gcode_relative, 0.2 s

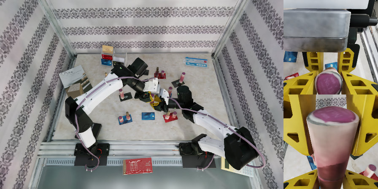R 217 -48 186, 21 93 -29, 97 -22 -1, 24. L 220 -41 240, -14 -63 -77, -98 22 1, 24. Camera -174 0 957, 50 1 -87, 0 -100 -2

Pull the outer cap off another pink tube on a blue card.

T1 G91 G1 X-4.6 Y-4.2 Z-24.0 A-2.7 B4.0 C-0.6 S0.0
T2 G91 G1 X-2.8 Y-2.5 Z25.4 A-3.4 B-1.6 C-0.6 S0.0
